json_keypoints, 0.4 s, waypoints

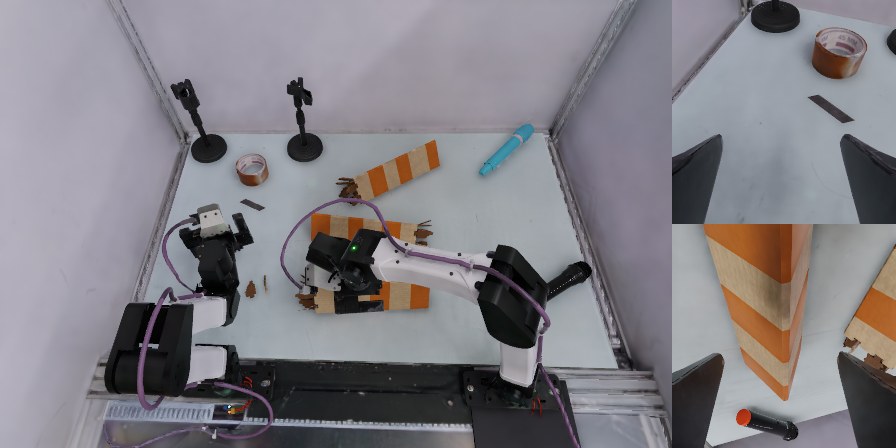R 204 -11 98, 27 1 -96, 96 7 27, 86. L 336 355 129, 94 33 -8, 33 -94 3, 86. Camera -184 21 963, 53 6 -85, 4 -100 -4
{"right": {"points": [172.3, -12.5, 213.5, 153.6, -14.7, 83.7, 255.3, -7.1, 112.1]}, "left": {"points": [223.3, 316.0, 138.3, 353.7, 305.4, 130.0, 318.8, 405.2, 127.0]}}

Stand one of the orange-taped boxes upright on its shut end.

{"right": {"points": [176.4, -14.2, 131.2, 157.4, -17.6, 1.5, 259.0, -8.0, 29.5]}, "left": {"points": [223.3, 316.0, 138.3, 353.8, 305.4, 130.1, 318.8, 405.2, 127.1]}}
